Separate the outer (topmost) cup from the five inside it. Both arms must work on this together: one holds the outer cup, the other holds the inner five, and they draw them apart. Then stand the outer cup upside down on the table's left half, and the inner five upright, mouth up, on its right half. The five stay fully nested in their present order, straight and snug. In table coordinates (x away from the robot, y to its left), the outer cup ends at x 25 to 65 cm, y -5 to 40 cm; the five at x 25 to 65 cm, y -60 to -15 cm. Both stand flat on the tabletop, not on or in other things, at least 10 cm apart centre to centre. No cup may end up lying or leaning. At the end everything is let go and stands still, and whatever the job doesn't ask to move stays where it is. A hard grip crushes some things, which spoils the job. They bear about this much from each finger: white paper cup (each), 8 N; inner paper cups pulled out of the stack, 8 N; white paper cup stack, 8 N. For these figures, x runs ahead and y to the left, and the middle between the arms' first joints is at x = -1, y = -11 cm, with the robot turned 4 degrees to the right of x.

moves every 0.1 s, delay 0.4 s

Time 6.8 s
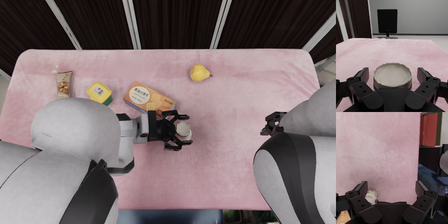C568 R561638276500600498495498400085e556551159 L521688307597521508508500400082e458567249

R477519509501500521500 L500500500500500499494
R468529513502499530500 L500500500500500499494
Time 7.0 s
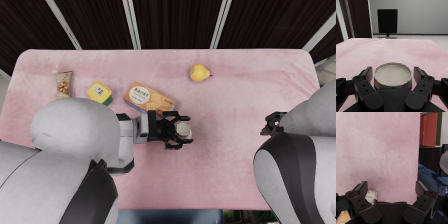C568 R561638276500600498495498400085e556551159 L521688307597521508509500400063e458567250

R462536515502499535500
R457541517502499540500 L500493500
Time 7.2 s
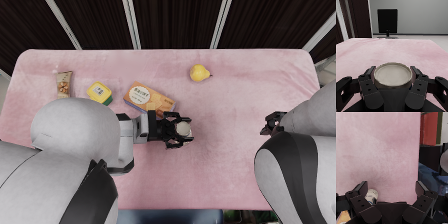C568 R560638276496600499494499400085e556551159 L521688307597521508509500400060e458567250

R454544519502499543500 L500486500
R451546521502499545500 L498470498
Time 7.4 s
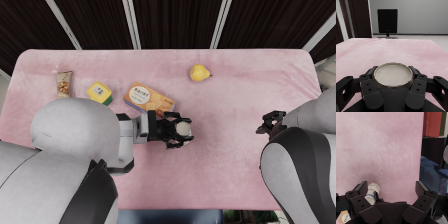C568 R554642279477597502493500400085e560550162 L521688307597521508509500400054e458567250

R450548523502499546500 L495456496
R451550524502499545500 L488442492
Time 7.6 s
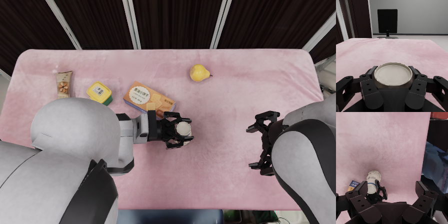C568 R549645280462592503493500400085e563549166 L521688307597521508509500400054e458566249

R452551525502499543500 L482435487500500502500
R456550528503498540500 L476434481
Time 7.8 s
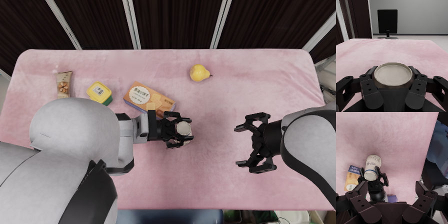C568 R541650282440580504493500400085e568546174 L521686307597521509509500400054e457565248

R459550531504498537500 L472435477499499502500
R462551528503498531500 L470448474
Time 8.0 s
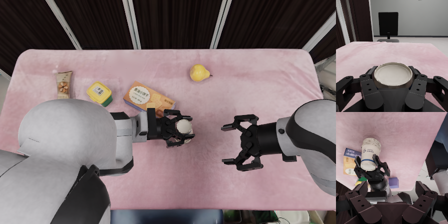C568 R532655284421561506492500400085e570545187 L521679307598519509510500400054e454561244

R464554523502498527500 L469460473
R468547516501498520500 L470476475500499501500
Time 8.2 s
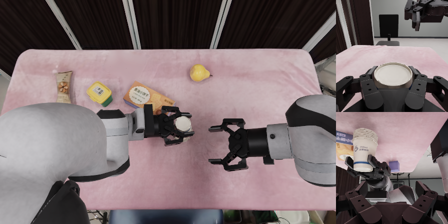C568 R524659286408539507492499400085e566545205 L518670307598520510510500401054e450556238

R472535512501498516500 L472488478
R481520510502499510500 L478496483
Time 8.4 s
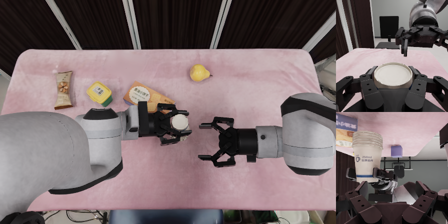C568 R518662290402520509491500400085e559549224 L515661304597520511511500401054e445551230

R487508508502499506500 L483499487
R495501507502500504500 L489499492
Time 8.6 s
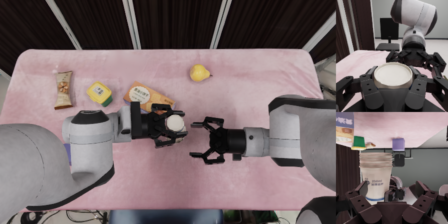C568 R512670292401509508492499400085e552556239 L510656301597519512512500401054e440548224

R499499506502500503500 L493499495
R501499504 L495499497501502502500
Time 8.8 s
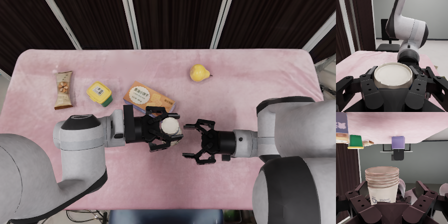C568 R508674293400504507493498400085e549562247 L507656298597519513513499401054e438546221

R501501503 L496499498501502502500
R500501502 L496499498501502502500
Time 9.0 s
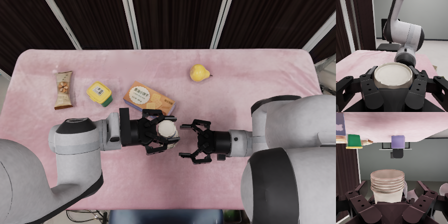C568 R506675293400502506494499400085e548564249 L506656297597519513514499401054e437546220

R500501501 L496499498501502502500
R500502501 L496499499
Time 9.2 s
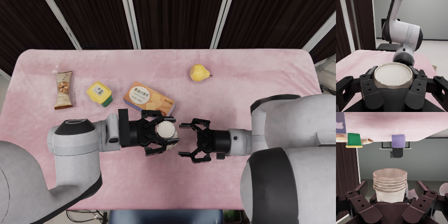C568 R506674294400502506494499400085e548564249 L506656297597519513514499401054e436546219

R500503501 L497499500
R500503501
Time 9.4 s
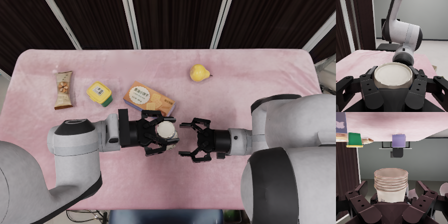C568 R506674294400502506494499400085e548564249 L505656296597519513513499401054e436546219

R500502501
hold
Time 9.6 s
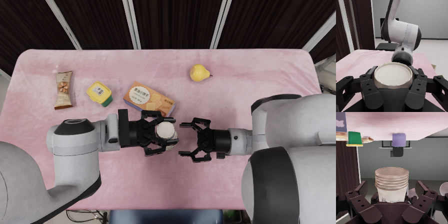C568 R506674294400501506494500400085e548564249 L505656296597520512512500401054e436546219

hold
hold
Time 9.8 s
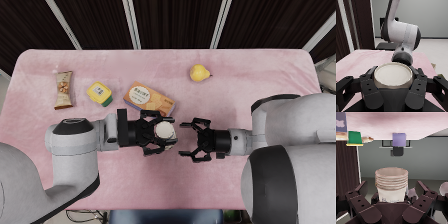C568 R506674294400500506494500400085e548565250 L504655296597521512512500401054e436546219

hold
hold
